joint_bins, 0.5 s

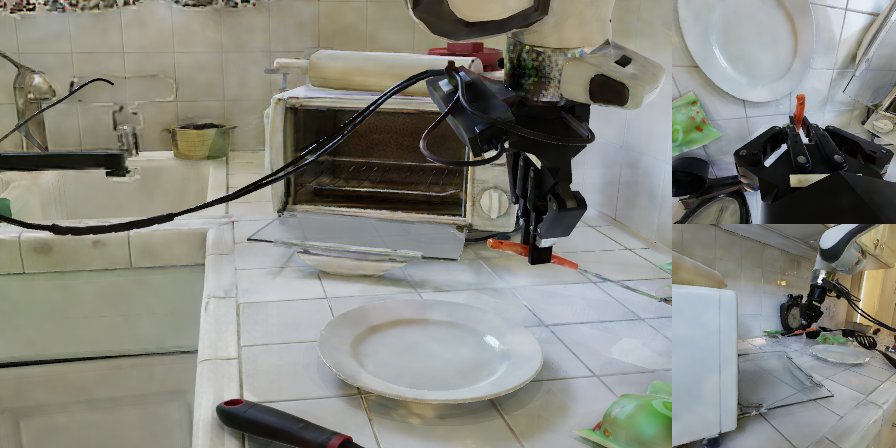R joints -3 20 -13 -97 19 122 -3, 673 -115 97, 15 18 -97, 32 92 22, 17. Camera 172 -631 330, 45 85 -29, 88 -47 0

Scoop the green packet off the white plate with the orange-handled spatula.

131 87 130 81 120 139 123 0
